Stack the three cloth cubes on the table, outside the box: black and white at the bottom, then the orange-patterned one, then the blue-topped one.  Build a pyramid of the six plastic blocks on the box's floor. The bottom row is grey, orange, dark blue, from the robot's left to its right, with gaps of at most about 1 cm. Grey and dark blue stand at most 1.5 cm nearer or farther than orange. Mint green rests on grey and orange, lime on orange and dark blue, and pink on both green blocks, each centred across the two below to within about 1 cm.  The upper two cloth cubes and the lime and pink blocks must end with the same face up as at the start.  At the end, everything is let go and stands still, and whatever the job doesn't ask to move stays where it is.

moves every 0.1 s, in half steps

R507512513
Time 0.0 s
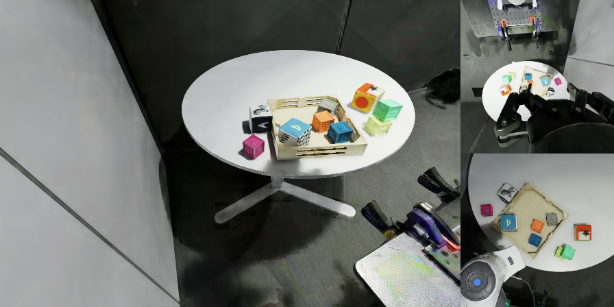C545 R575533355491600503406492467088e642460249

R515524527500498500500
R532556563501494498500
R550584595502490497500
R566608623501486496500
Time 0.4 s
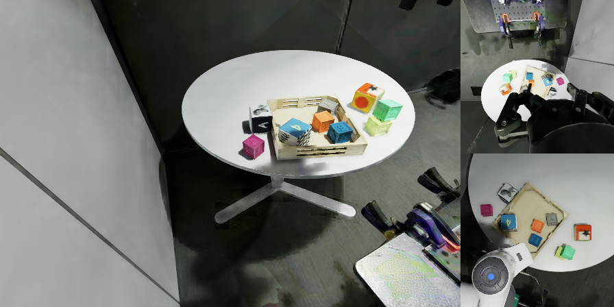C545 R578540362491600503407492465088e640459254

R572622635499484494500
R573626641499484494500
R570624644501484493500
R569620645501484493500
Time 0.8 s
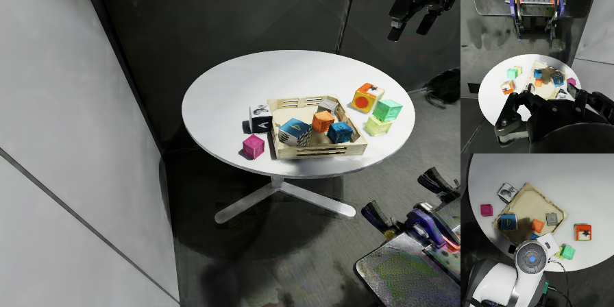C545 R589559379492600502409494459088e634457271

R566614649501482493500
R567614651501482493500
R568616653501482493500
R567618654501484493500
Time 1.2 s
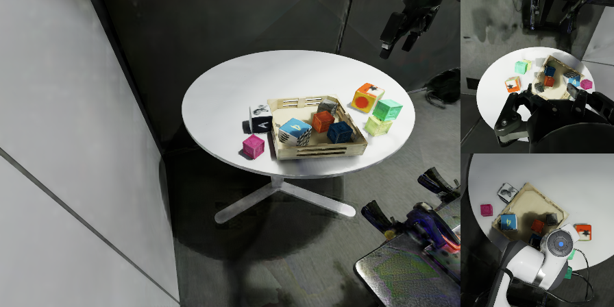C545 R600577398495600501412496452088e628459292

R566620656499484494500
R563620656501484496500
R562620658500484497500
R560624657501484498500
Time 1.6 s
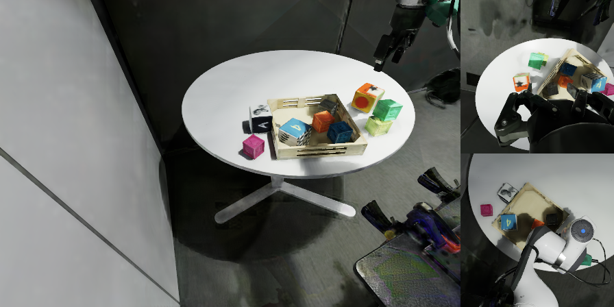C545 R610594417499600500416499446088e623469314

R560624657501484498500
R555620644501486498500
R546612633500488500500
R528588603502490501500
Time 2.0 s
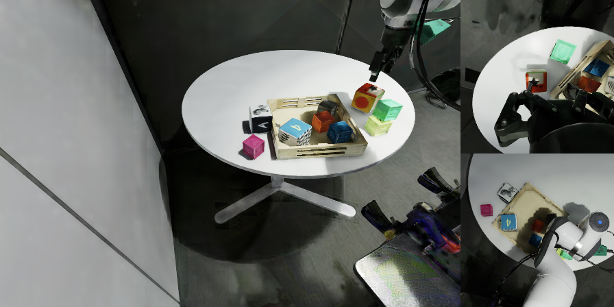C545 R620612433502600499420501440088e622483331

R514566580502492504500
R499534553502496504500
R494512536503498505500
R490496525503498505500
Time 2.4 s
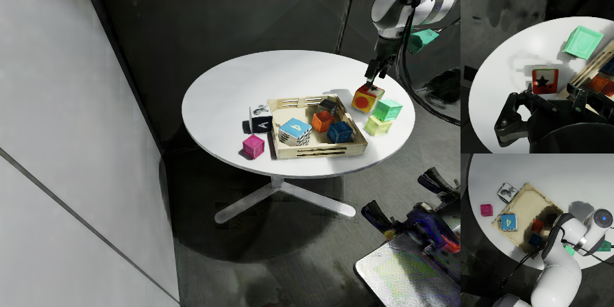C545 R622619439503600499421501439088e622491338

R492492519503498505500
R493492515
R496494512
R497496510
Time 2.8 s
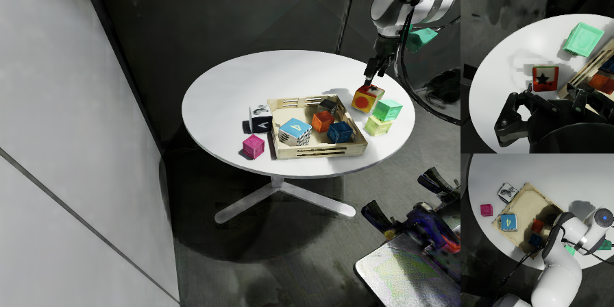C545 R621618441501600500421501438088e622492338

R499498507
hold
hold
hold
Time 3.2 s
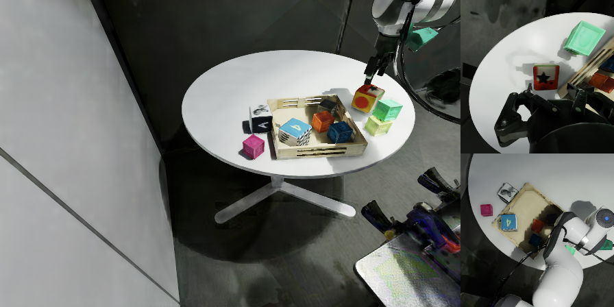C545 R621618441500600500421500438088e623492338

hold
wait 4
R503514502
R505530504500498500500
R505546507
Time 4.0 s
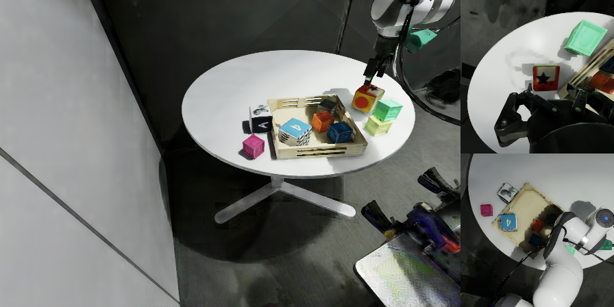C545 R621620441500600500422500438088e623493339

R505560509
R503564510
R501564508
R498556509
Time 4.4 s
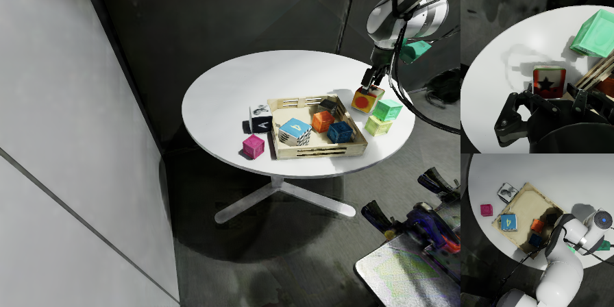C545 R621629441500600499422500438088e623498342

R498546509
R498532509
R499522507
R500506503
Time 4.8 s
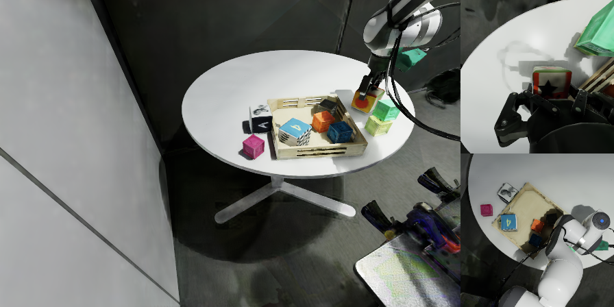C545 R621635442500600499422500438088e623502344

R501494498
R501490498
R500490497
R500490497
R500490497
R500490497
R500490497
R498492496
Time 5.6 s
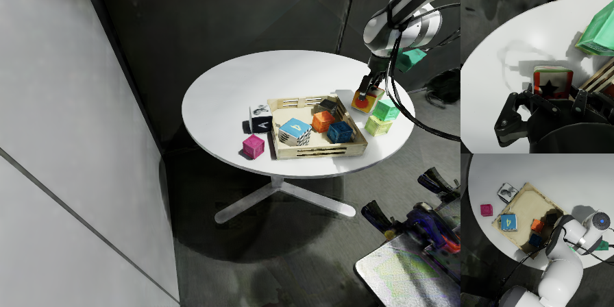C545 R621635442500600500422500437088e623502344

R499492494
R501494493
R501496493
R502500491
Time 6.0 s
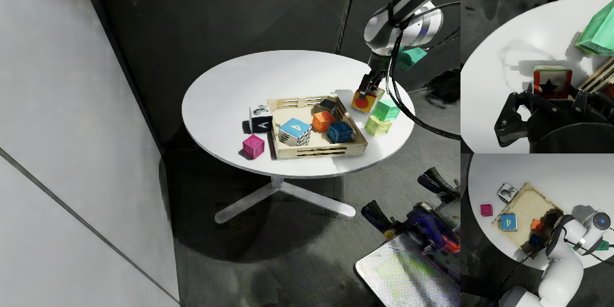C545 R621634442500600500422500437088e623501344

R501500493
R501502496
hold
hold
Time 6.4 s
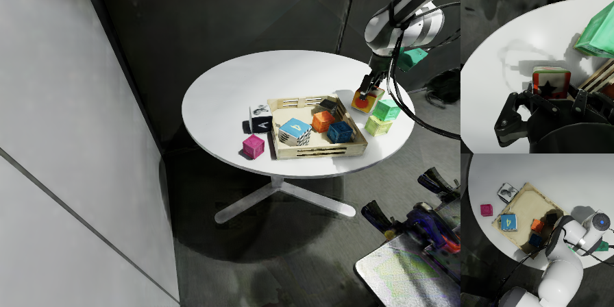C545 R621634441500600500422500437088e623500344

hold
hold
R499500502500500500460
R499498502500500500460
R499498502500500500460
